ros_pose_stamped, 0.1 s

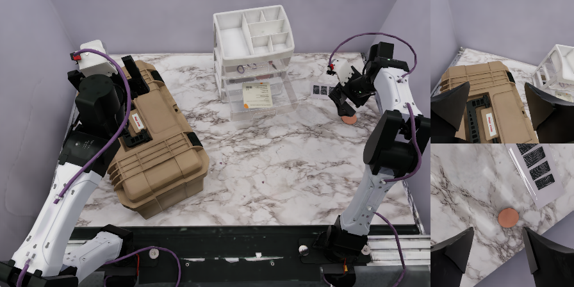R 451 -405 107, 39 21 -90, 75 -65 17, 76. L 343 264 384, 98 16 -8, 17 -97 19, 87. Camera -165 41 952, 49 -1 -87, -2 -100 0
right_pose: {position: {x: 0.4507, y: -0.4054, z: 0.1066}, orientation: {x: -0.878, y: -0.421, z: -0.226, w: 0.014}}
right_gripper: {position: 0.0761}
left_pose: {position: {x: 0.3434, y: 0.2639, z: 0.3843}, orientation: {x: 0.725, y: 0.126, z: 0.677, w: 0.010}}
left_gripper: {position: 0.0870}

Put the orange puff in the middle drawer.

right_pose: {position: {x: 0.4524, y: -0.4267, z: 0.0904}, orientation: {x: -0.892, y: -0.383, z: -0.233, w: 0.059}}
right_gripper: {position: 0.0765}
left_pose: {position: {x: 0.3434, y: 0.2642, z: 0.3844}, orientation: {x: 0.725, y: 0.126, z: 0.677, w: 0.010}}
